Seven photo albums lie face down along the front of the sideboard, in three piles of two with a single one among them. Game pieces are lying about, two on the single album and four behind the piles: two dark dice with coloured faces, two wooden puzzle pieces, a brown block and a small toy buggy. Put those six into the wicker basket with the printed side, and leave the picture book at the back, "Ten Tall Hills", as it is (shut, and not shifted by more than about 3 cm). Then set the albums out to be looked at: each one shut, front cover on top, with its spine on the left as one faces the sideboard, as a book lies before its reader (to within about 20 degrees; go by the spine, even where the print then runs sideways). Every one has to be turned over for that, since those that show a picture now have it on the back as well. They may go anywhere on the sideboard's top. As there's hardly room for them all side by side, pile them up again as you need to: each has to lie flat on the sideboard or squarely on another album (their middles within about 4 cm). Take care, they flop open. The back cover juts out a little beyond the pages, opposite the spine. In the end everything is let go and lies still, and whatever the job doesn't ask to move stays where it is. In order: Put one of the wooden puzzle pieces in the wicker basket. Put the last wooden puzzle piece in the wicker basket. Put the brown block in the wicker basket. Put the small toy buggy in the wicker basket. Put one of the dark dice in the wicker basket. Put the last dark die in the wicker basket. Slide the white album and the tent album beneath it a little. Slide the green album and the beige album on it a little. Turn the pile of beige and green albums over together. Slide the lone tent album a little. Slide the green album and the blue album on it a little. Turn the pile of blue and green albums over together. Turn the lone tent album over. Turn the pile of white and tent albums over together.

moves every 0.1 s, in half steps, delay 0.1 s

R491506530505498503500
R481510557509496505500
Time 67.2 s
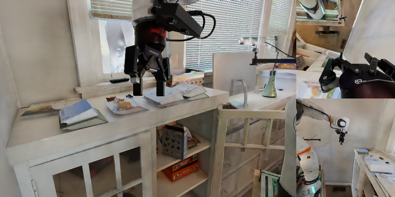C516 R501530345497596472441476423087e618466333

R465520606518494509492
R454526643523490512492
R446530667525488513489
R442530673527488514495
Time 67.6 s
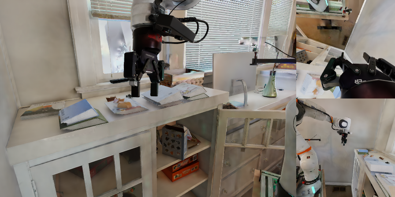C516 R496533358493598480444479420078e615466335

R438528676527488514491
R438526673527486514495
R438524673528486512491
R438524673529486513495
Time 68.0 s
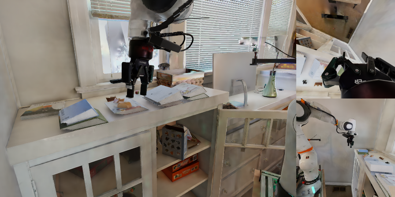C516 R489538383486599492449486415068e608465339

R437524675529486513490
R437524675529486513495
R439524674528486512491
R439522674528486512495
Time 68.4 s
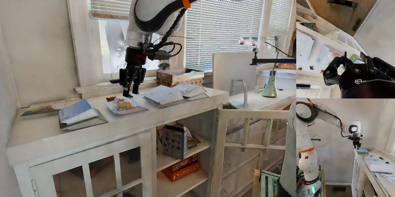C516 R480542408479598504454494411058e599465346

R448518644524488510493
R457512615519490507500
R470504571514492504500
R481494542511494502500
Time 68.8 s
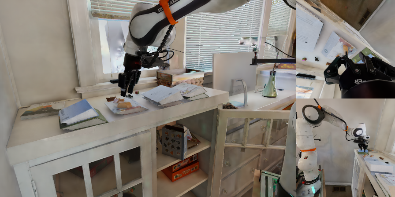C516 R474547427473596513458501409051e591466352

R490490524507494500500
R494488517507496500500
R495488516504496500500
R496490514
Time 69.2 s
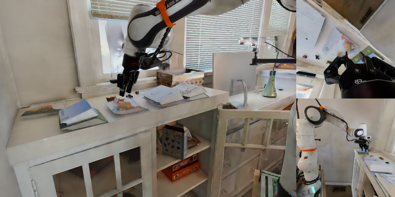C516 R473547430473595515459502409051e589467354

R497494512
R498498511
R500500507
hold
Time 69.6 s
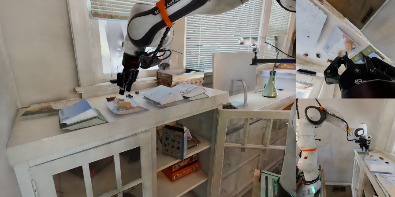C516 R472546431472595516460503408051e589467354

hold
hold
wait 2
R499512506500496500500
R498524515500492500500
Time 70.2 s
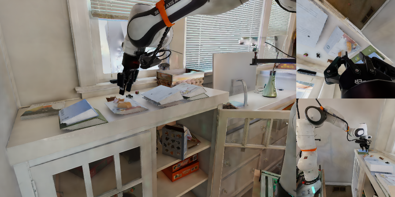C516 R472546432473595516460504408051e588467354

R494546525500490500500
R490564531497488501500
R483574524497492501500
R478578517496496502500
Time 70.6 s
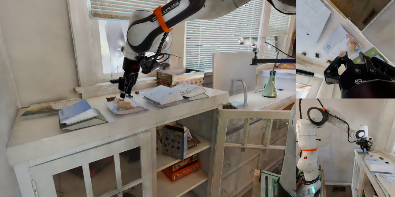C516 R472552436473595515465505406051e585468356

R479564508
R480552502
R488528497
R493512493
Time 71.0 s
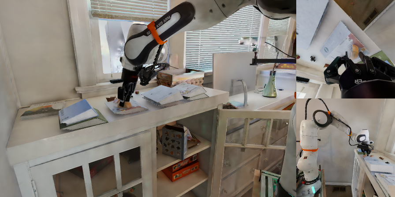C516 R469562438473595515466505406051e580470360

R495502492
R496498491
R496498491495500504460
R496498491496500502460
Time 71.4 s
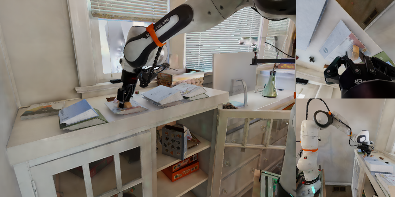C516 R469563439473595515466505406049e580470361

R498498492498500503460
R500498493499500502461
R501498494499500502471
R501498494500500500475
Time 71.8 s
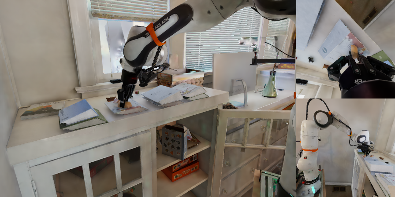C516 R468563438472595514466503406024e580470361

R503498495500500500475
R503498495500500500475
R502498497
R504500498
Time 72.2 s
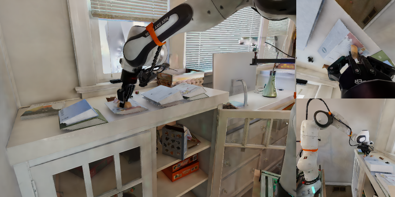C516 R468563438472595513467503406024e580470360

R504500498
R504500498
R507468493
R510436487
R523398493500504500490
R537374502500506500490
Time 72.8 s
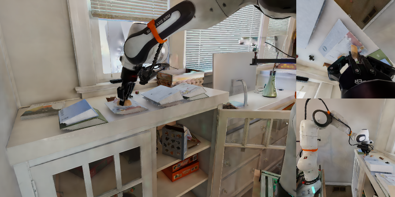C516 R468558437470595514467504406024e582469359

R556386551500516500490
R570410593502524501490
R581444639501532503490
R586468666501536503490
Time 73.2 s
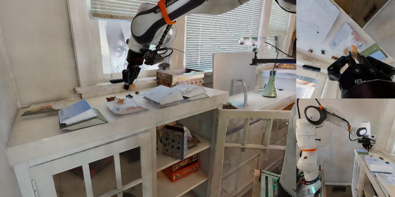C516 R476541443468593518461504408024e589467356

R584480676501538503490
R576482681501538506490
R567482685503538507490
R563482687502538508490
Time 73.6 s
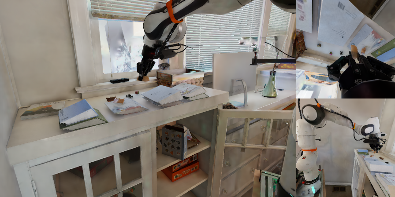C516 R492536468469592525445504417024e589468360

R560480692504538509490
R559480697504538509490
R560482699505538508490
R562482700505538508490
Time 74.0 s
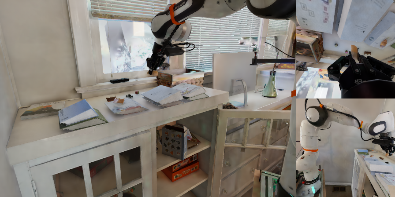C516 R505532493469589533431502428024e586471369

R569486696505536508490
R576490688504534505490
R593498677505528503490
R604502666504522500490
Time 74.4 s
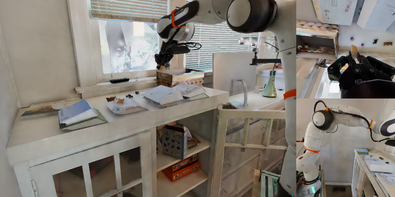C516 R519528520471586542420502441024e582477381

R621508655507514497490
R630512646509508494490
R636514638510504492490
R636516634510502492490
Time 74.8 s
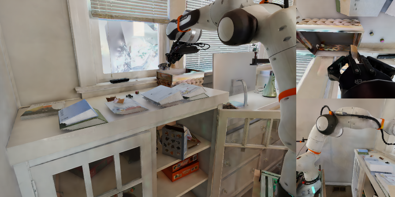C516 R539527541476583549414505449024e583485392

R618516618509500494490
R600518604508498495490
R565518580505498496490
R540516560
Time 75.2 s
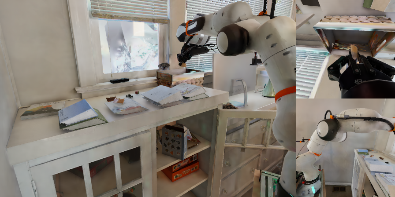C516 R559528556479581555413511451024e587492402

R514514539
R499514525
R495514516
R495514511
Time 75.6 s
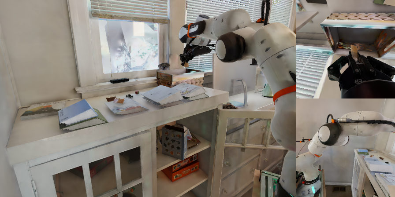C516 R563528561480580557413513452024e588497406

R497516508
R500516507
R501512510
R499504509
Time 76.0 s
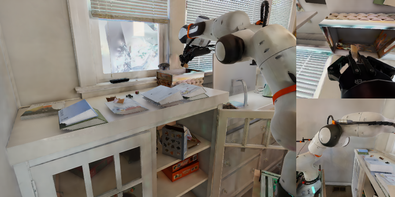C516 R563530562480581555414512451024e589499408

R499496506
R496492502
R496492500
R498496496
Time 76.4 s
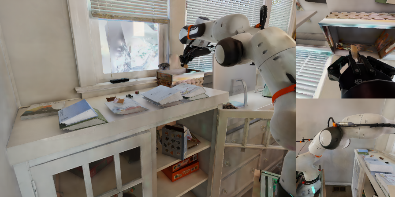C516 R563530563479581555414512450024e589501409

hold
hold
hold
hold
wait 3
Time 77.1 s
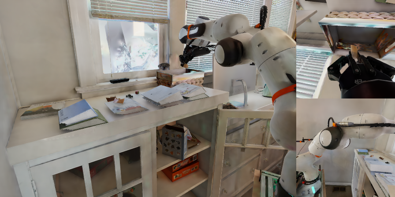C516 R562530563479581555414512450024e589501409

hold
R499496497
R499494497
R499494497
R499496497
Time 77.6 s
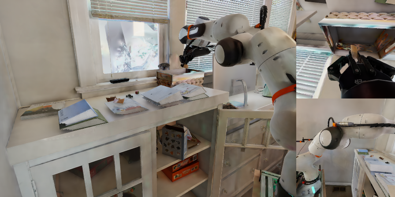C516 R563530563479581555414512450024e589501409

hold
hold
hold
hold
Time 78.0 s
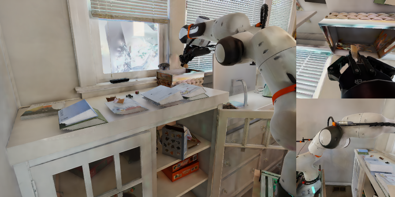C516 R562530562479581554414511450024e589500409

hold
hold
hold
hold
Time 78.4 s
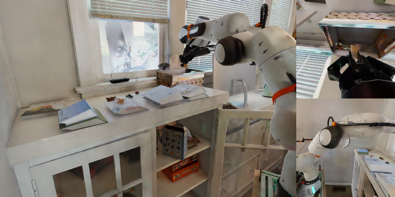C516 R562530562479581555414512450024e589500409

R500524512
R498550522502502497490
R495590539
R491624553505502496490
R491636553505502496490
R489634548502502497490
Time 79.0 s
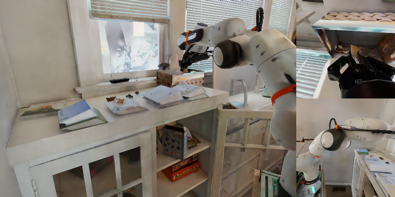C516 R562541566481581555414513451024e588504411

R491604534
R490572524500500500490
R491532518
R491510515
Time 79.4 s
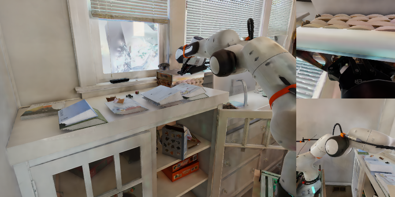C516 R562558569483582555414515452024e587511414

R492498514
R492496514
R493500512
R494502513
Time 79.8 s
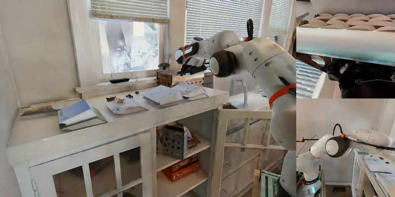C516 R562558569483582555414515451024e587511415

R494502513
R497500512
R500498507
R502498504
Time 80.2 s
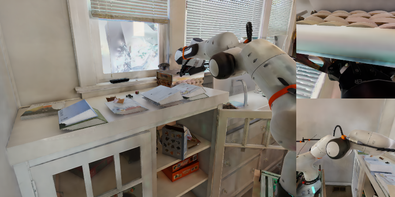C516 R561559571483581556414515451024e587513416

hold
R499498497
R499500494
R499500494
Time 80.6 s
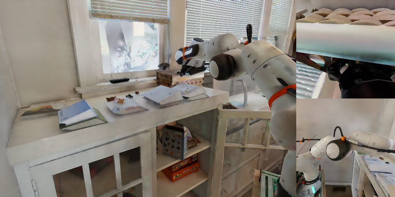C516 R561559572482581556414515451024e587515416

R499502494
R500500496
hold
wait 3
R499500497498502499516
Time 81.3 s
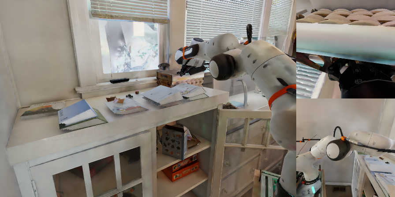C516 R561559571482581556414514451024e587515416

R499500497498502499516
R501498498498500499516
R501498498501500498510
hold
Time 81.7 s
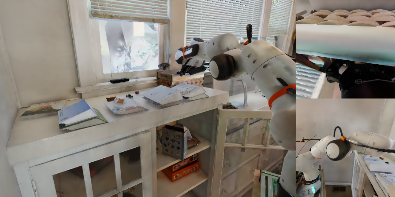C516 R561559571482581555414514451040e587514416

hold
hold
hold
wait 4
R505468491
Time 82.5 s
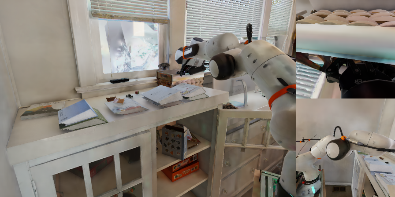C516 R561559571482581555414514451040e587514416

R506436483500500500500
R504390467501498503500
R502362452497498505500
R480368429495496504500
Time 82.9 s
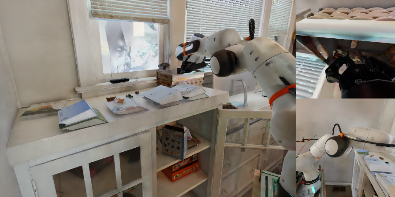C516 R561549570482580558414515452040e587509414

R463386416493496503500
R427430398492498502500
R400466389492500502500
R377496379492500502500
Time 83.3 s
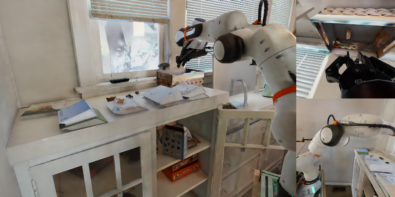C516 R555530560480579557414514450040e586496405

R366508377
R366514375
R368512376
R375514371496498500500
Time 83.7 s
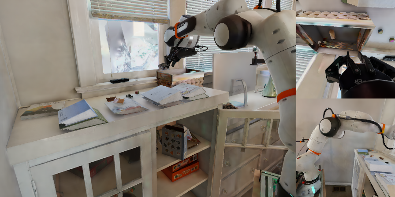C516 R533530543479581555415513449040e580486392

R383514369494494499500
R393518365490490496500
R399520362491486495500
R404522358490484494500
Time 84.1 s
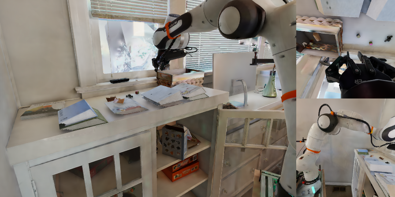C516 R513533523478583551417512445040e578479381

R406524355487480494500
R406526352485480493500
R407526351484478492500
R407526351484478492506
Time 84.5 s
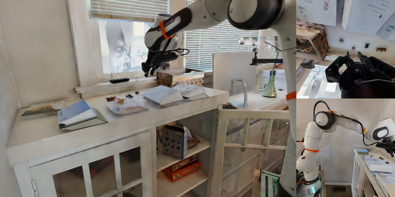C516 R497538501476587544425511435040e578475373

R407524351484478492506
R407524353485480491505
R408522356485480491500
R406522359485480491500
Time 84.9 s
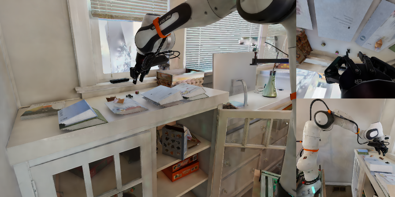C516 R482544477474591533434508425046e578472367

R406522362485480491500
R424516392486484492500
R440510418490488494500
R466502460493494496500
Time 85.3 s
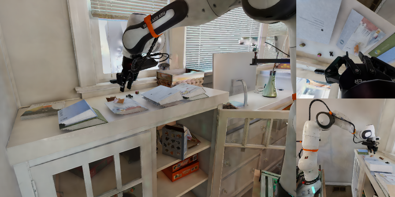C516 R468548456474594524444505418046e576472364

R481496488
R490494505
R492492509
R492492509
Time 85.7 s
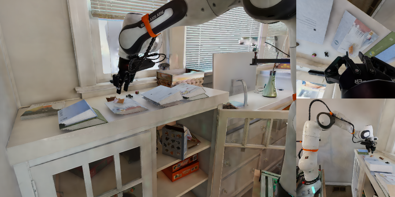C516 R466549451475594522446505416046e576472363

R492492509
R491492511
R489492510
R489498510
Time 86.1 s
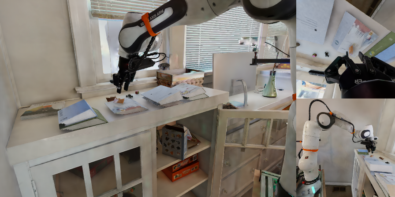C516 R466548451476595521445505416046e576472363

R490502505
R492504502
R496504500
hold
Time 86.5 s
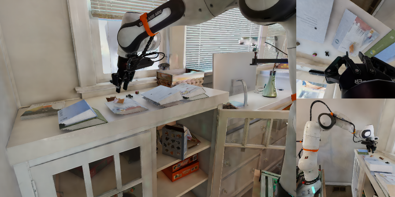C516 R465548453476595521445505417046e575473364

hold
R502498497
R502498497
R502498497
R504498498
R504498498
R504498498
R504498498
R496514502500496500500
R489532510500490500500
R480558518500484500500
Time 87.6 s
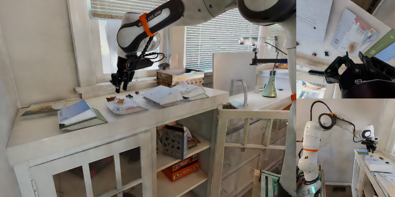C516 R464549452476595521445504417046e574473365

R472582527500478500500
R467582531502482501500
R468574529503486502500
R473546525503490502500
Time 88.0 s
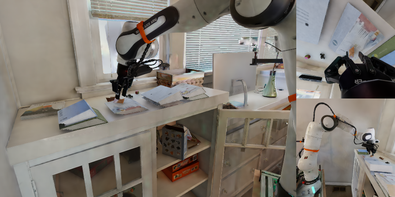C516 R463558454475595517451503413046e571476367

R477522519503492502500
R482506515505494503500
R483500513505494503500
R485500512505496503460
